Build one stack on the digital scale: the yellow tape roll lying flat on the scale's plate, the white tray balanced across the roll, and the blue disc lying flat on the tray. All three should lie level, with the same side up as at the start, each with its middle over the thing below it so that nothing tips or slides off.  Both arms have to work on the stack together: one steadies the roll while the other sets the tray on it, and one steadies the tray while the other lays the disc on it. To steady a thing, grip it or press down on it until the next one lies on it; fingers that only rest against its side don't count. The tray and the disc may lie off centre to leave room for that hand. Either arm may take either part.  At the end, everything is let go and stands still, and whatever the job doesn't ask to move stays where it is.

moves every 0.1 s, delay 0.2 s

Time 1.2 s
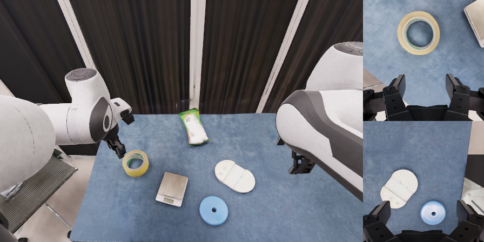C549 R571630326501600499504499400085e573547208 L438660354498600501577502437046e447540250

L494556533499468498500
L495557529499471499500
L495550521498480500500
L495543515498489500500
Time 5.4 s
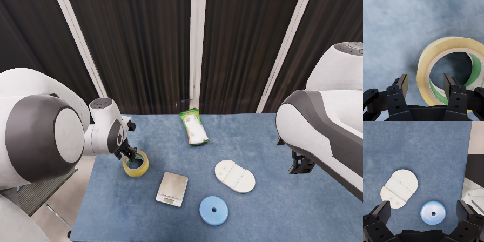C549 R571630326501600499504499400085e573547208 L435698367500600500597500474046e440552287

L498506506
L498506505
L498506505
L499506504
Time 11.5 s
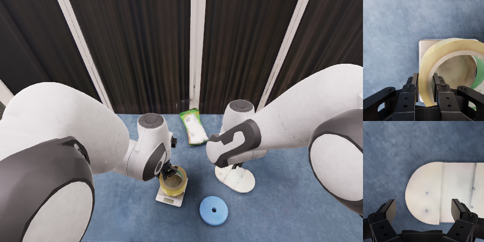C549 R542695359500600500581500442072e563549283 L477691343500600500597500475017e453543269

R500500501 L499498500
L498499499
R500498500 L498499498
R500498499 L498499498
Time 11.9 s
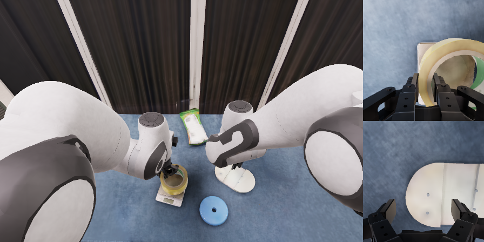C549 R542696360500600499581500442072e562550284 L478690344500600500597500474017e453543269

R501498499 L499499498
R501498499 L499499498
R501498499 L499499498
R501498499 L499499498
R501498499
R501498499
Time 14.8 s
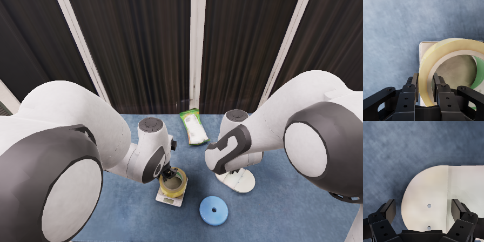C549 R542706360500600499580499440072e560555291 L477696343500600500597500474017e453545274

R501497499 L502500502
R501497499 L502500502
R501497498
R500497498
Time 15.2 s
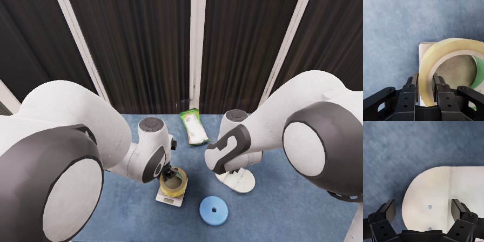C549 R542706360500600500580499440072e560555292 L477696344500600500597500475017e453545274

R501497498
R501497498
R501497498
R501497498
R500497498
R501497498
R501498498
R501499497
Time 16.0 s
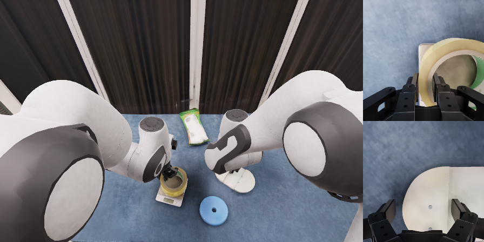C549 R542706361500600500580500440072e560555291 L477696344500600500597500475017e453545274

R501500497
hold
hold
hold
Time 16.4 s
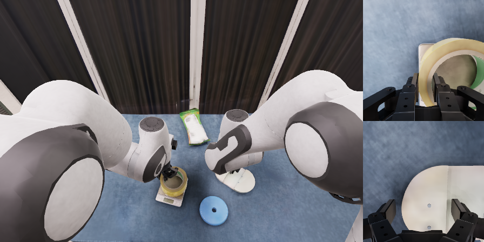C549 R542706360500600500580500440072e561554291 L477696344500600500597500474017e453545274

hold
R500500501500500501460 L500500499500500500519
R500500501500500501460 L500500499500500500519
R500500501500500501460 L500500499500500500519
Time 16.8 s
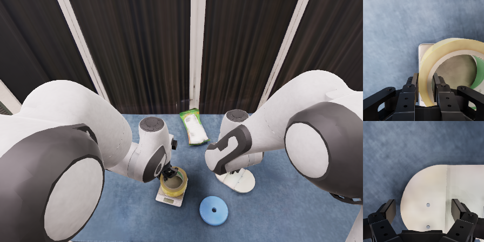C549 R542706360500600500580499440069e561554291 L477696344500600500597500474017e453545274

R500501501500500500460 L500500499500500500509
R500501500500500500460
R499501500500500500460
hold
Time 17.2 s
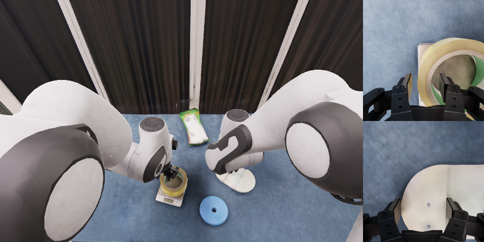C549 R542705360500600500580500440057e561554290 L478696344500600500597500474036e453545274

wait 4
R499500501 L499496499
R499498501 L499493499
R497488500500501500490 L499487499
R496478500500503500490 L499481499
R491468498500511500490 L499475499
R486461496500520500490 L500470499
R479460493499526500490 L500472498499499494500
R475462490499528500490 L502476497497500487500
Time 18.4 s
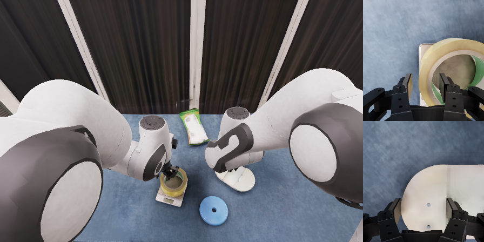C549 R541700361500600501575500434057e561552287 L477693344499600500597501474036e453545272

R472467488499529501490 L500481497496501483484
R471471489499530501490 L498485497496501481484
R470475489499530501490 L498489499496501480470
R469478489498530501490 L499491500496501479483
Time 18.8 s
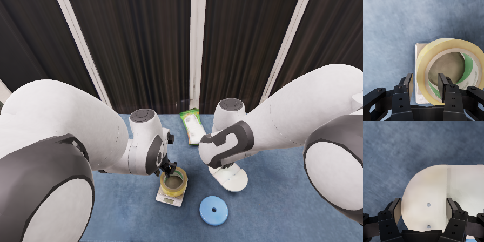C549 R533690360501600501554501416057e560548280 L477689344512599495596487476020e452543269

R467480490498531501490 L502493501497501479483
R465481491498531501490 L503496502497501478500
R464483493498531501490 L504497503498501484500
R463485494498530501490 L505499504499501489500
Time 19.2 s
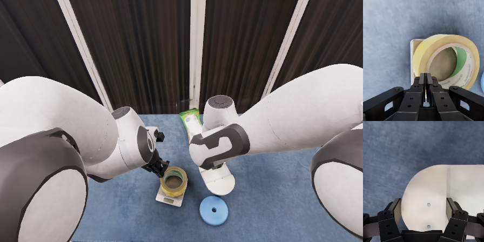C549 R524686357501600502527501404057e558547276 L476687343531595490592468477002e450543269

R462488495498530501490 L506499505501501493500
R461490495498531501490 L508499505501501495500
R460496496498528501490 L507498504501500495499
R459501498498526501490 L507498504501500496499
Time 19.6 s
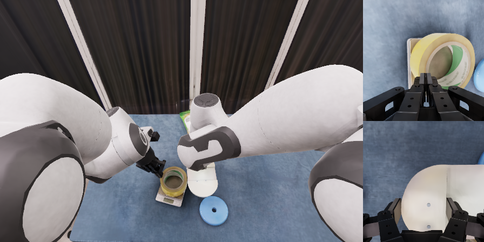C549 R513682355501600502497502400057e556546274 L476688343536593489590462478002e449544270

R464508500498518501490 L506498503501500496499
R469514503497511501490 L503499502
R479515505497506500490 L502500501
R486512506497504500490
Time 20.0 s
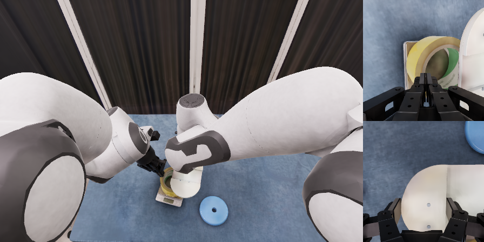C549 R504681354500600502478502402057e553547274 L477687344539591489589459477002e449544271

R490509505498503501490
R492505504498503501490
R492504503498503501490
R492503503498503501490
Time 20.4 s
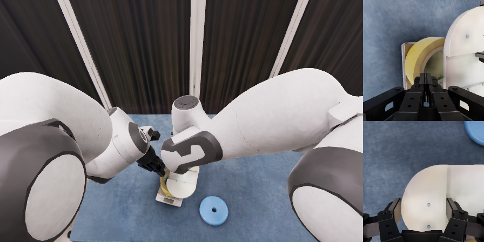C549 R502684354501600501477502403057e551548277 L477687344540591489588459477002e449544271

R493504503
R495504502
R497503501
hold
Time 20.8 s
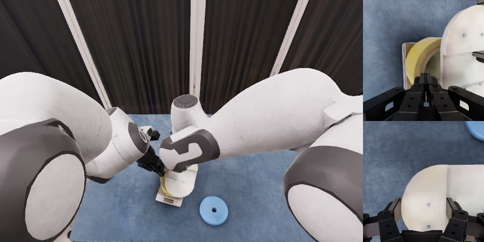C549 R500684355500600501475500403057e550549277 L477687344540591489588459478002e449544271

hold
R502498499
R502498499
R501498499
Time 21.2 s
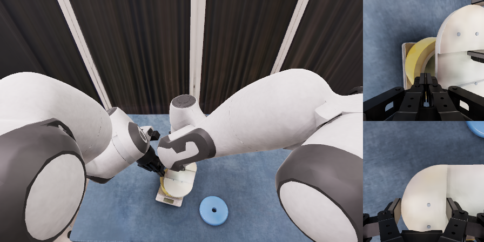C549 R500685355500600500475500403057e550550278 L477687344540591489588459478002e449544271

R501498498
R501498498
R501498498
R501498498
R501498498
R501498498
R501498498
R501498498
R501498498
R501498498
R501498498
R501499498
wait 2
L500501501
hold
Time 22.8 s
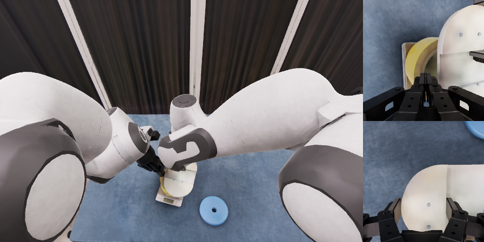C549 R500685355500600500475500403057e550549278 L477687344540591489588459478002e449544271

L500503501
L500504501
L500506501
L500507501
L500508501e500500500
L499509502e500500500
L499509503e500499498
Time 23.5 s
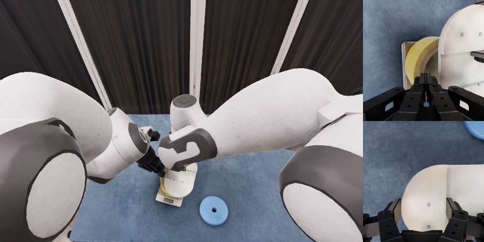C549 R500685355500600500475500403057e550549278 L478688343540591489588458478002e449544272

L499510503e501499497
L499510504e501498496
L499510505e501498495
L499510505e500497493
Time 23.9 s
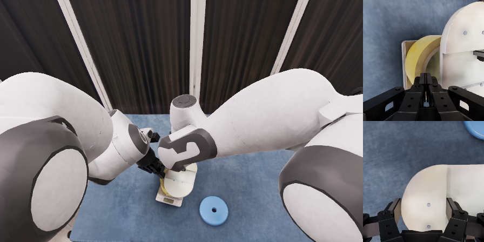C549 R500685355500600500475500403057e550549278 L477690343541591488588458478002e449545273

L499510505e500497492
R499504501 L499510505
R499508500 L499510505
R499511500 L499510505
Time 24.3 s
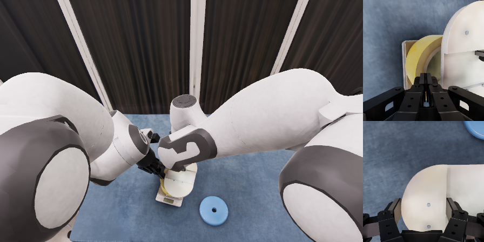C549 R500685355500600500475500403057e550549278 L477690343541591489588458478002e449545273

R499513501 L499510505
R499514501 L499510505
R498515502 L499510505
R498514503 L499510505
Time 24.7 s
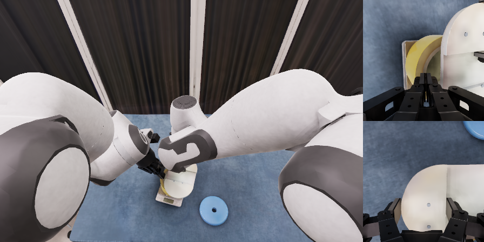C549 R500685354500600500475500403056e550549278 L477690343541591489588457478002e449545273

R498512503 L499510505
R498510503 L499510505
R498509504 L499510505
R498509504 L499510505
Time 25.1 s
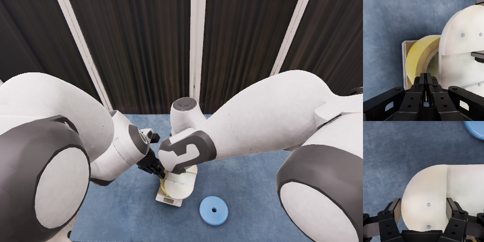C549 R500687354500600500475500403056e549550278 L477690343541591489588457478002e449545273

R498509504 L499510505
R498508503 L499510505
R498506503 L499510505
R498503503 L499510505
R498500503 L499510505
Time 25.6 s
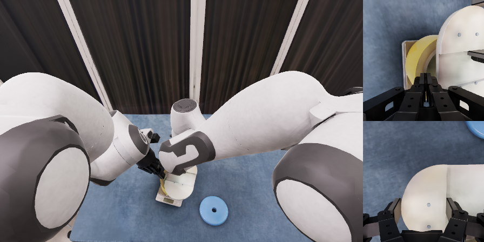C549 R500689354500600500475500403056e549550279 L477690343541591489588457478002e449545273

R498499503 L499510505
L499510505
L499510505
L499510505
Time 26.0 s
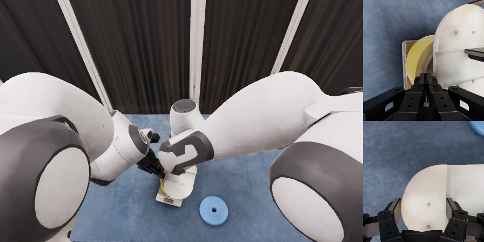C549 R500689355500600500475500403056e548551280 L477690343541591489588457478002e449545273

L499510505
L499510505
L499510505
L499510505
L499510505
L499510505
L499510505
L499510505
L499510505
R500499500500500500514 L499510505
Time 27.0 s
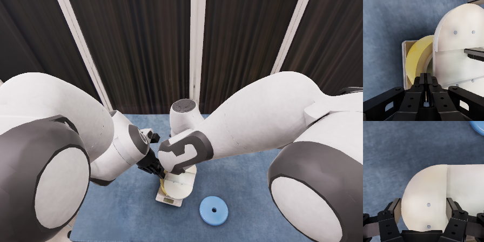C549 R500689355500600500475500403056e548551280 L477690343541590489588457478002e449545273

R500499500500500500514 L499510505
R500499500500500500514 L499510505
R500499500500500500507 L499510505
L499510505
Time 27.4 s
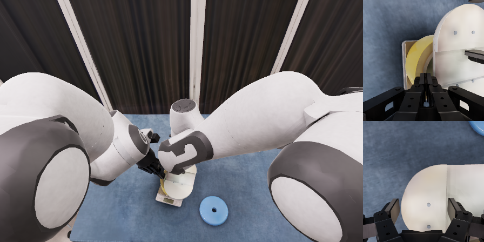C549 R500689355500600500475500403070e548551280 L477690343541590489588457478002e449545273

L499510505
L499510505
L499510505
L499510505
L499510505
L499510505
R501498500 L499510505
R501496500 L499510505
R501492500 L499510505
R501489500 L499510505
R501484499 L499510505
R501481499 L499510505
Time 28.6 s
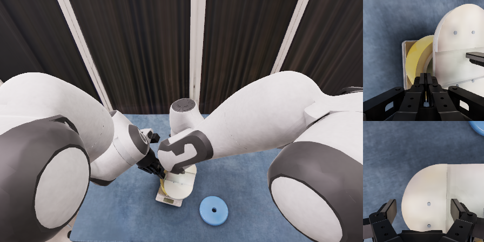C549 R499688355500600499475499403070e548551280 L477690343541590489588457478002e449545273

R506473497500496504500 L499510505
R510467496499491508500 L499510505
R522465488498485514500 L499510505
R534465480497481517500 L499510505
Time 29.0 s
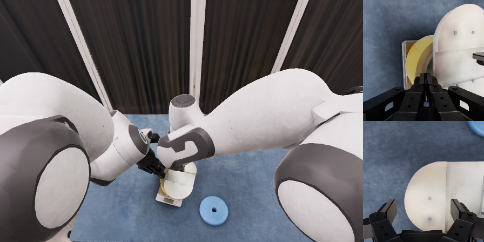C549 R499683356498600499478498403070e551549277 L477690343541590489588457478002e449545273

R544476469497479519494 L498502505
R548486460497479519494 L497494506
R546499454497478519493 L497488504503504504499
R542508452497478519500 L498481503504507506499
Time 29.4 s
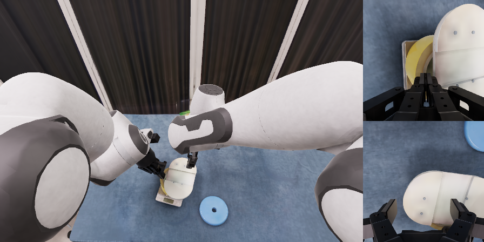C549 R508676351479597492498491400064e558545271 L477690343541590489588457478002e449545273

R537516453498478519495 L499478497506514511499
R534521455498478520500 L500475492508519515499
R529527457498479520500 L501476486510521518499
R526530458497479520500 L503479481511522519499
